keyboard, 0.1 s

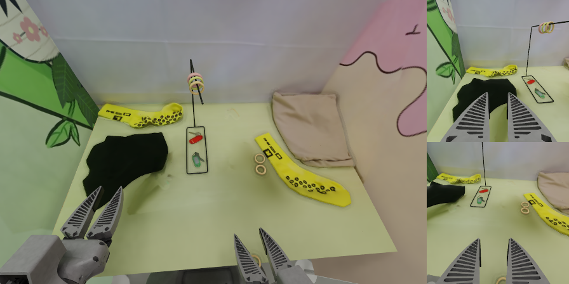R 118 475 30, -16 67 73, 98 0 22, 56. L -217 435 119, 0 41 91, 100 0 0, 37. Base. Head 0 54. Camera 586, 5 85 53, 100 -6 0

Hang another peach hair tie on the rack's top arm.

R> d10 f13 s20 k4 l1 z2
